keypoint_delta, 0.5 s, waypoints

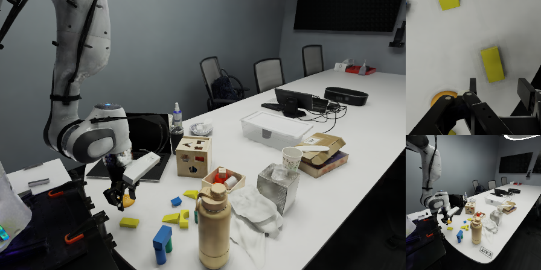R -263 552 614, -1 100 1, -42 1 -91, 55. Camera 648, -1 44 90, 100 1 0

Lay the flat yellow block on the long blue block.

R495538497483500506522498485
